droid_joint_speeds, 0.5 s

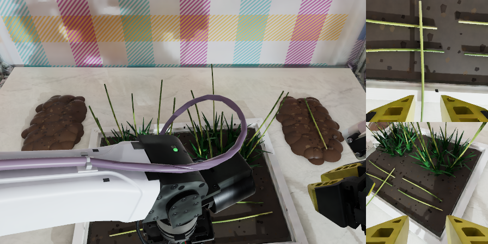R joints 3 35 42 -51 -32 -14, 193 -208 205, 59 55 -60, 57 -80 -17, 31. L joints -65 102 76 -59 -12 -73, 177 7 81, 21 1 -98, 15 -99 2, 23. Camera -30 -1 585, 68 -1 -73, -1 -100 0

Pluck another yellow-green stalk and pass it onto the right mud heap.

[0.01, 0.00, 0.00, 0.00, 0.01, 0.00, 0.66, 0.00, 0.01, 0.00, 0.00, 0.01, 0.02, 0.78]
